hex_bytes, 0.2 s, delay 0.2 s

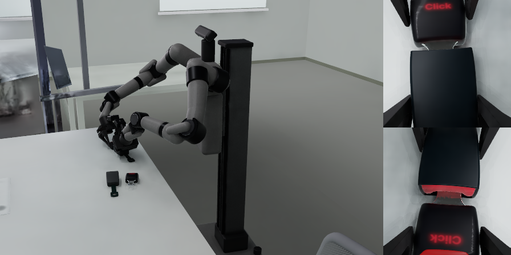R -360 802 1982, 39 74 -55, -82 0 -58, 54. L -314 802 1907, -30 75 59, 89 -1 46, 51. Base. Camera 825, 0 34 94, 100 0 0

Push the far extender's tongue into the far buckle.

7ED7FE7F27F07F480E26A7F58008007FC7F37FC26C800800800
